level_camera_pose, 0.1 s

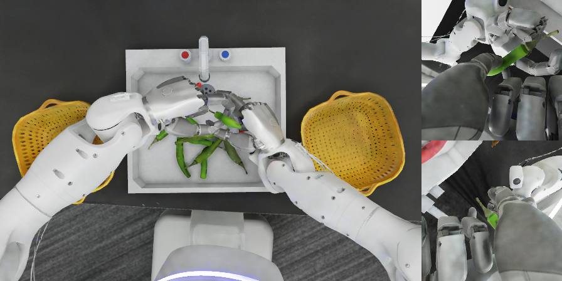R -2 726 50, -92 31 23, -20 12 -97, 38, tips -48 -71 198, -46 -117 197, -24 -75 101, -4 -76 95, 16 -83 86. L 25 666 31, 80 54 -28, 43 -17 88, 9, tips -40 85 194, -40 100 193, -21 73 101, -1 75 98, 17 80 87. Camera 856, -1 100 -2, 100 1 0
R500682262408531523480512403038t500500500i500500500m500500500r500500500l500500500 L506667258580554472543483588009t500500500i500500500m500500500r500500500l500500500

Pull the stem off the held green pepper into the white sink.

R500682262408531523480512403014t503492497i503509497
